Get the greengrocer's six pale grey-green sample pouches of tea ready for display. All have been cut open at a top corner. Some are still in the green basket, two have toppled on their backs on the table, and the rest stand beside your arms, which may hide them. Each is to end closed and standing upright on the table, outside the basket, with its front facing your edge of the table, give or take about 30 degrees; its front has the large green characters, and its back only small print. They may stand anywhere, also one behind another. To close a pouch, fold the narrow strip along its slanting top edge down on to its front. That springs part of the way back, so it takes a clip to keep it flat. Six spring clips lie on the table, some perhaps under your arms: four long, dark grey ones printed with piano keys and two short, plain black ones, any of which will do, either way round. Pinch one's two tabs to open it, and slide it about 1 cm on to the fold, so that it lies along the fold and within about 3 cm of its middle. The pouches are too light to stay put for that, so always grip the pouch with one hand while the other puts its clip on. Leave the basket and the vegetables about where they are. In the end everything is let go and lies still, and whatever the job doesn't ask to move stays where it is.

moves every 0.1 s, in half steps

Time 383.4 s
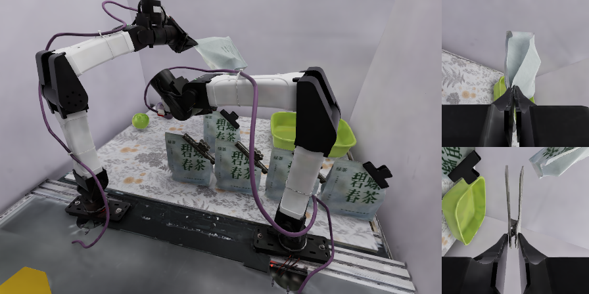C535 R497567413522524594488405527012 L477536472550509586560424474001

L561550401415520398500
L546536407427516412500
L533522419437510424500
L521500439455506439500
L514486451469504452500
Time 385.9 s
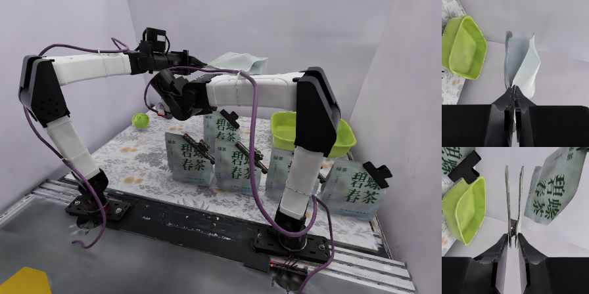C535 R497567413522524594488405527012 L486552454565523572509403522000

L501506502
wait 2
L498494501
L498492501
L500492500
L500492500
R501488504497500503490 L500492500
R503476505493500506490 L500492500
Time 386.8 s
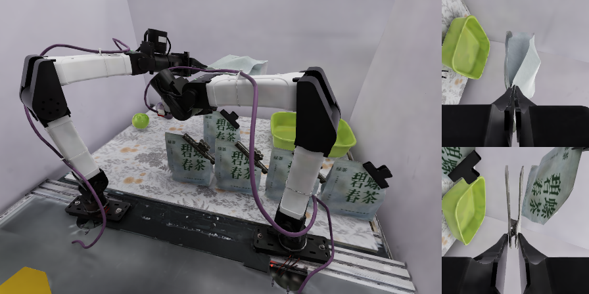C535 R497567413522525594487405528012 L486554454565525572511403523000

R507442511494502516490 L500494500
R507412517497504528490 L500494500
R512396522498506533490 L500494500
R519398524498508533490 L500494500
R514424531498506523490 L500494500
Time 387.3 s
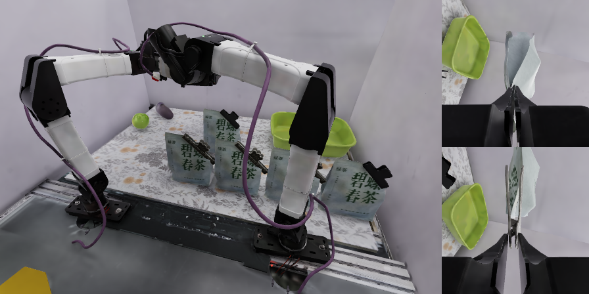C535 R498546415518526595507404525012 L486554454565524572511403523000

R508446537500502515490 L500494500
R503484545498502507490
R499506550499500502490
R498516548
R497518542501500504490
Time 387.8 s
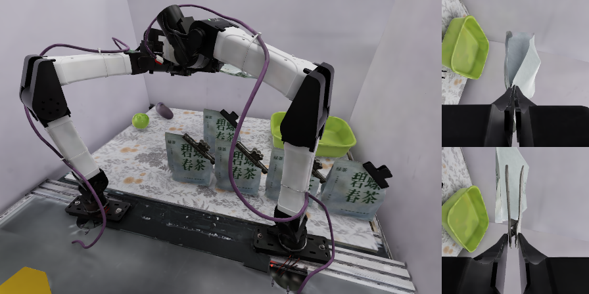C535 R500541421518527595511404525012 L486553454565524572510403523000

R494526533
R494530524502502506490
R494532516503502505490
R497528511504502507490
R498524509504502509490
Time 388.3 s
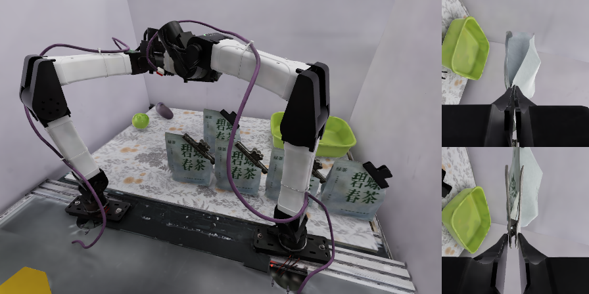C535 R499549423519529594508404528012 L486553454565524572511403522000

R500516506507502511490
R502510508507500513490
R503508510507500513490
R504502515507500511490
R506496521507500511490
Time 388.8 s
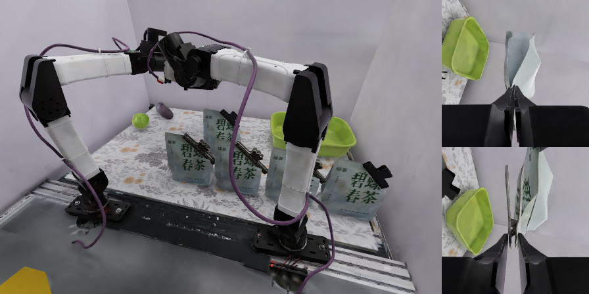C535 R498555424519529594508404528012 L486553454565524572511403522000

R510494524504502509490
R514494523504504507490
R513494509504504507490
R507494496503504505490
R505492486501502504490
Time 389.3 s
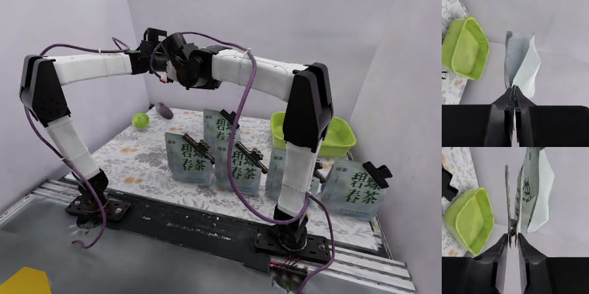C535 R500555426520529594509404528012 L486553454565524572511403522000

R503486481
R506476484
R505462488503500505490
R508454498506502509490
R508458506509504510490
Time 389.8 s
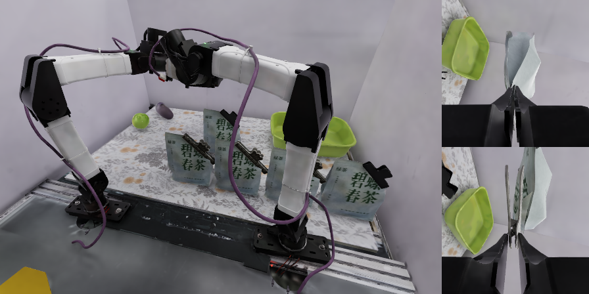C535 R499553424519529594509404528012 L486553454565524572511403522000

R508470506506504507490
R506480507505502505490
R503484503
R503486503
R503486503503502505490
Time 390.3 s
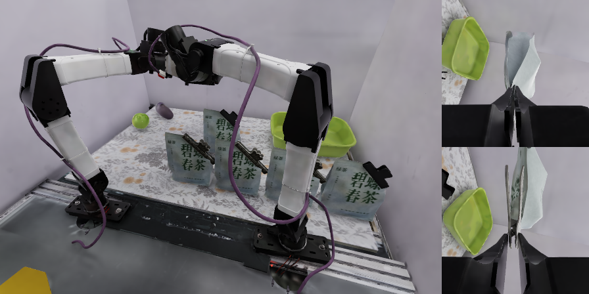C535 R499551424518529594509404528012 L486553454565524572511403522000

R503486503503502505490
R503486503503502505490
R503488503503502505490
R503494503
R503498503
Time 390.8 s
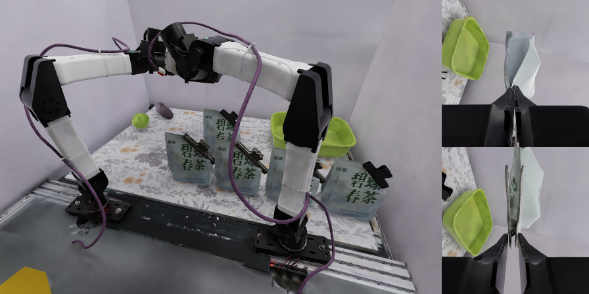C535 R499550424518528594511404526012 L486553454565524572511403522000

R503498503
R503498503
hold
hold
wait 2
R501502502 L503500497499502498500
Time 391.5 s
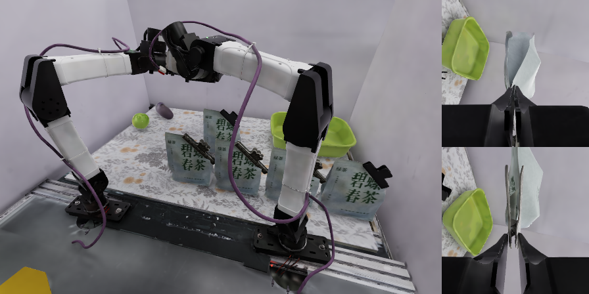C535 R500549425519528594512404526012 L486553454565524572511403522000

R505504503500502500490 L506500492499504498500
R507504504 L510500489499506498500
R510506506498504499490 L513498486499508498500
R510506506 L514498484499508498500
R509506504 L514498482499508498500
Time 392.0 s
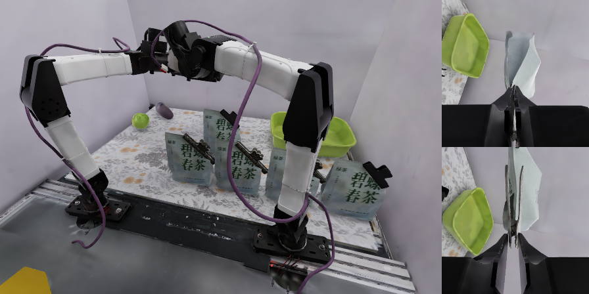C535 R501549426520527594513404525012 L488553453566524571511403522000

R509508504497502497490 L512498484499508498500
R507508502 L512498484499508498500
R507508502 L511498487501508498500
R504508501 L509498487499506498500
R502508501 L506498490499506498500
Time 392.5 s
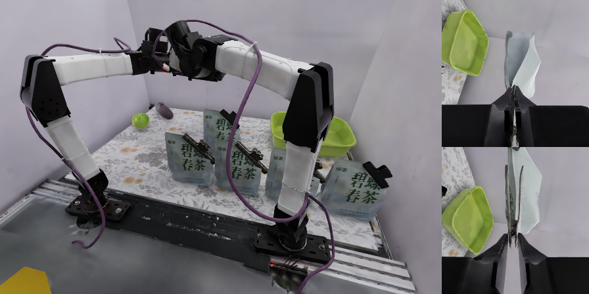C535 R502549426521527594514404525012 L489553452567523570511403522000

R500508500 L504500493
R500508500 L503500495
R500508500 L503500495
R500508500
R500508500
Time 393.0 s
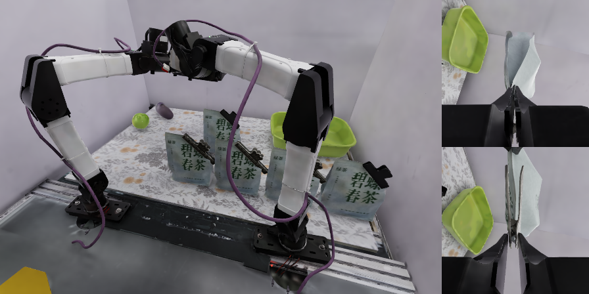C535 R502549426521527594514404525012 L489553451569523569511403522000

R500508500
R500508500
R500508500
R500508500
R499506498
hold
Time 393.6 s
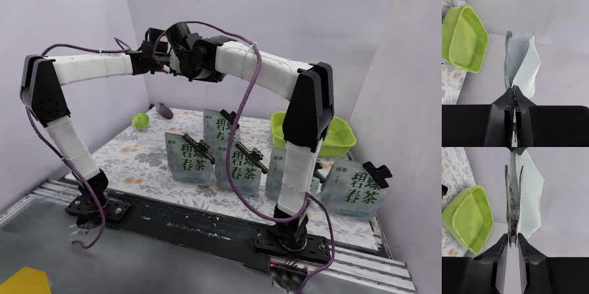C535 R503550426521528594513404526012 L489553451569523568511403522000

hold
hold
hold
hold
R498500501500502500507
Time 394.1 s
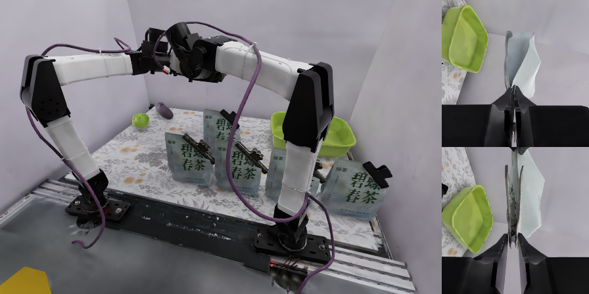C535 R503550426521528594512404526012 L489553451569523568511403522000

hold
R498500501500502500514
R498498501
hold
R496496501502502501491
